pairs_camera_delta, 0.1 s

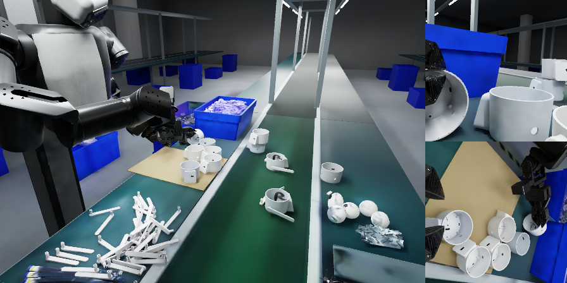R -141 9 987, 0 32 95, 100 -6 2, 32. L -103 -56 1485, 90 -9 42, -5 95 31, 5. Camera 607, -1 -92 -39

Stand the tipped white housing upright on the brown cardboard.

R: rotation rx=+0.1 ry=+0.0 rz=+0.0 grip=+2 | L: position x=+0 y=-23 z=-9 rotation rx=+0.2 ry=+0.0 rz=+0.1 grip=-5
